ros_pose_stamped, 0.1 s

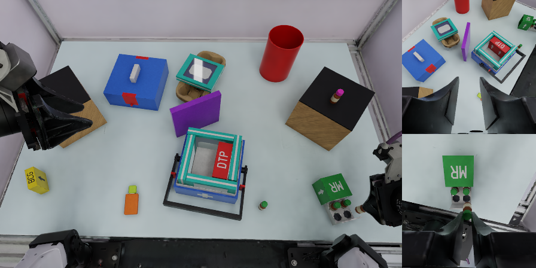R 122 -374 125, 46 12 -88, 26 -97 0, 14. L 226 221 334, 54 -75 -37, -81 -58 0, 36. Camera 0 -2 707, 45 2 -89, 2 -100 -1
right_pose: {position: {x: 0.1217, y: -0.3742, z: 0.1254}, orientation: {x: -0.961, y: -0.126, z: -0.243, w: 0.031}}
right_gripper: {position: 0.0144}
left_pose: {position: {x: 0.2256, y: 0.2210, z: 0.3344}, orientation: {x: 0.736, y: -0.378, z: 0.500, w: 0.256}}
left_gripper: {position: 0.0355}

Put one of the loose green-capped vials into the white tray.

right_pose: {position: {x: 0.1198, y: -0.3734, z: 0.1252}, orientation: {x: -0.962, y: -0.126, z: -0.239, w: 0.034}}
right_gripper: {position: 0.0000}
left_gripper: {position: 0.0357}
